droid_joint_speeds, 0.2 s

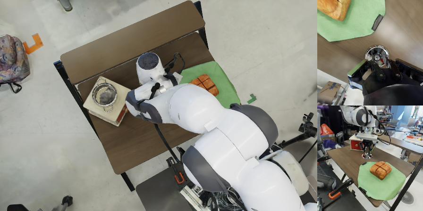R joints 14 49 -7 -100 8 147 -34, 637 87 30, -3 -2 -100, -61 79 1, 37. Camera 279 238 1197, 25 -13 -96, -45 -89 0

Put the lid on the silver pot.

[0.01, 0.06, 0.00, 0.02, 0.01, 0.04, 0.03, 0.58]
